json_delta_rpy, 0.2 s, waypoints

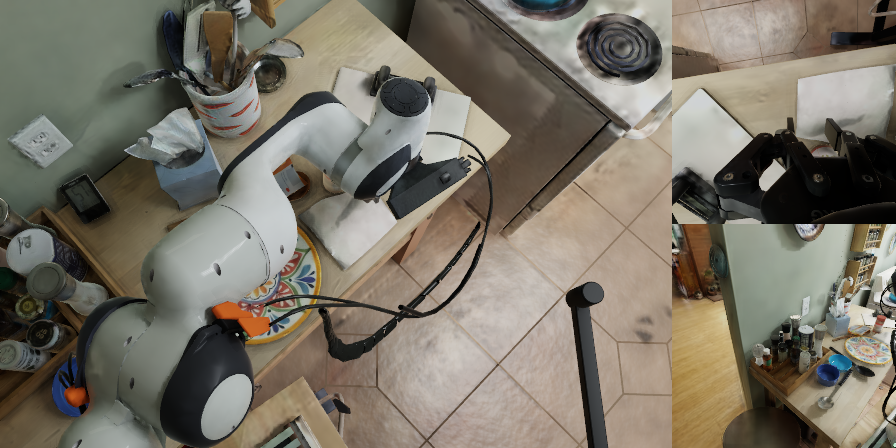R 616 341 87, -1 -3 -100, -100 0 1, 43. Camera 315 72 1115, 17 25 -95, 83 -56 1

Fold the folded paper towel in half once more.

{"arm": {"position": {"x": 8.9, "y": 6.8, "z": -0.3}, "rotation": {"roll": 1.5, "pitch": -0.1, "yaw": 0.0}, "grip": 0.49}}
